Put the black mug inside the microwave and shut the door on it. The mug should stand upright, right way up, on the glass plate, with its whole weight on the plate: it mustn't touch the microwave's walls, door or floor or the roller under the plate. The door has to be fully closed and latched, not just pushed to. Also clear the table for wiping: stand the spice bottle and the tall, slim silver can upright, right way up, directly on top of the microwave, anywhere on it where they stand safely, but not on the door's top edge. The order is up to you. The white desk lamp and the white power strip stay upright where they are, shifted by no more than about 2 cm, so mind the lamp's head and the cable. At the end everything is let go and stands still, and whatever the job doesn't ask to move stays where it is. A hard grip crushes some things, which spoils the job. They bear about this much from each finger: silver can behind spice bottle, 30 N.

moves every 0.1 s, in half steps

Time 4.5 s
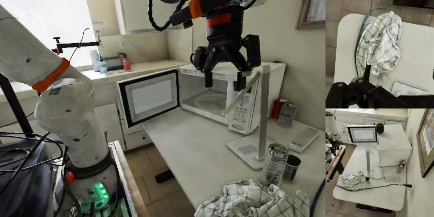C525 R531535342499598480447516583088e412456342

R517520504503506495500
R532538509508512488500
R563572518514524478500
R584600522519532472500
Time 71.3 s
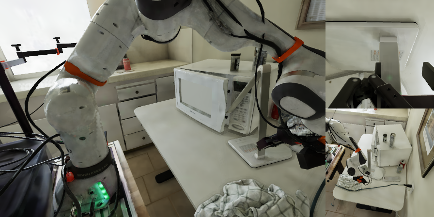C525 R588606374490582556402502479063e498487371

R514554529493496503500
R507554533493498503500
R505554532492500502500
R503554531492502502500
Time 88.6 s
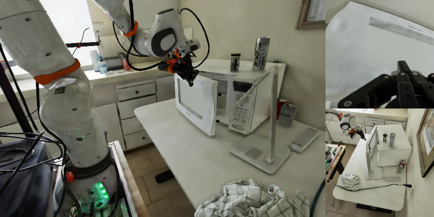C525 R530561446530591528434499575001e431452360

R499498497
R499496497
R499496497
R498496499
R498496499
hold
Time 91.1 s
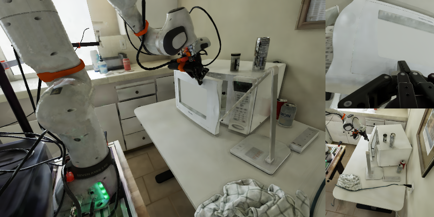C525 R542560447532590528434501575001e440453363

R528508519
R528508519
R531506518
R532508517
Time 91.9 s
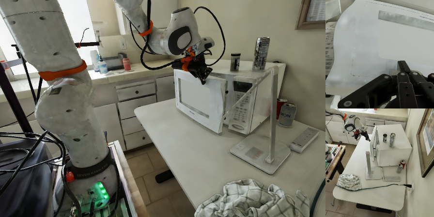C525 R546561448532590528434501575001e444453364

R512506511
R511506509
R508506506
R505504503
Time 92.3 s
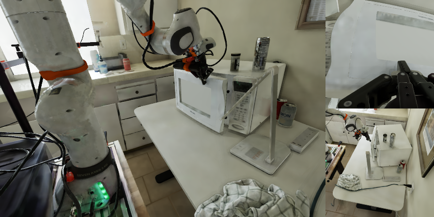C525 R547561450531591528434499575001e446454365

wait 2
R497498498
R495498497
R495498497
R495498497
R495498497
R495498497
R495498497
R495498497
R495498497
R495498497
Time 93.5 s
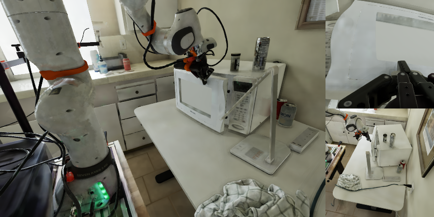C525 R548561450531591528434499575001e447454365

R495500497
R497500498
hold
hold
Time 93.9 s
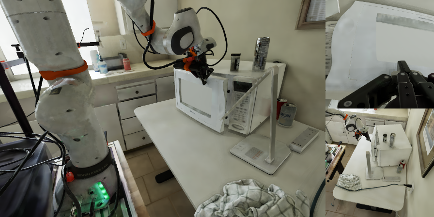C525 R547561450531591528434500575001e446454365

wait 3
R517500507
R534502511
R549502516
R563504525
R560508528
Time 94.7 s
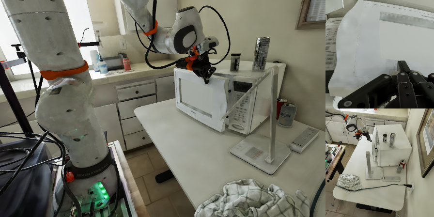C525 R551560450532591528433501575001e448454365

R557510530
R549510530
R545508530
R542508528
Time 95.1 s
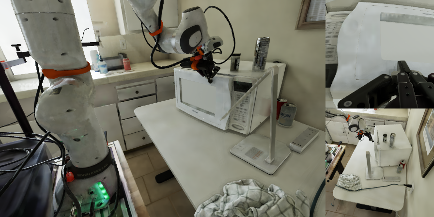C525 R556561452532591528433500574001e453456366

R540508529
R544506532
R546504535
R551504539
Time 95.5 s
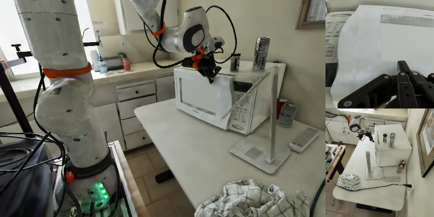C525 R557561453530592526433501575001e455456367

R555504544
R552504542
R547504538507500497499
R542504535507500497499
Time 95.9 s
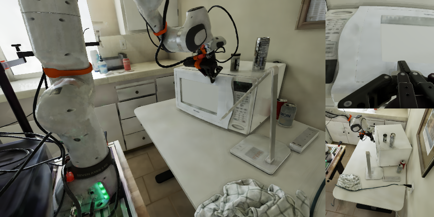C525 R559561454530592526433501575001e457457367

R538502533506500499499
R535502531506500499499
R533502529
R530502527
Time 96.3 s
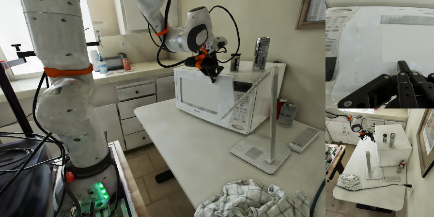C525 R560562455530592526434501575001e459457368

R527502525
R527500525505500496499
R527498525507500497499
R526498527507500497499
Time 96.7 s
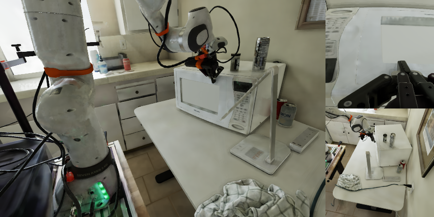C525 R560562455530592525434501575001e459458368

R526498527507500497499
R508496510507500497499
R487494494507500497499
R462492467507498497499
R435490440507496497499
R412488408505486496499
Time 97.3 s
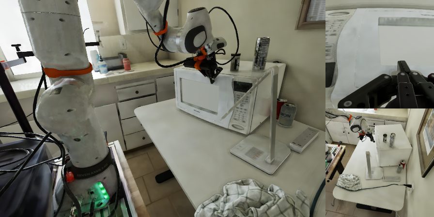C525 R557562453529591529433497574001e455456366

R397486381503476495499
R391490350502468494499
R388494332501462491499
R407508318503458492514
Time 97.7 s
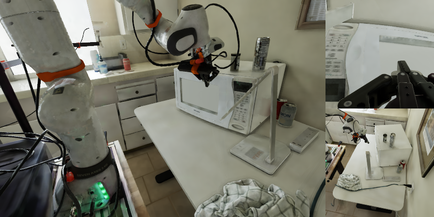C525 R547561436525590535423497564002e441453360

R422522314503454495507
R461538320504452498514
R494550332506452499506
R521558346506452499517
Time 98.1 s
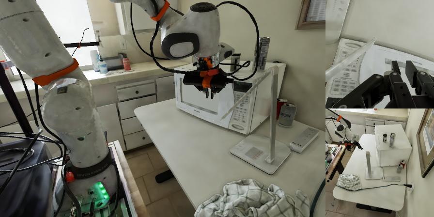C525 R544566408518590540411498546019e434452352

R539564358507454500510
R551570366507454500518
R564570367507454500510
R573572366507454500519
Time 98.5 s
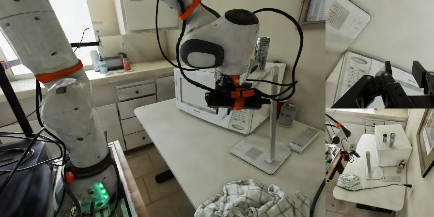C525 R551574386509589545403497525037e445453351

R577574366508454498511
R586578375510452499518
R594580385510450499510
R610584415512446501513
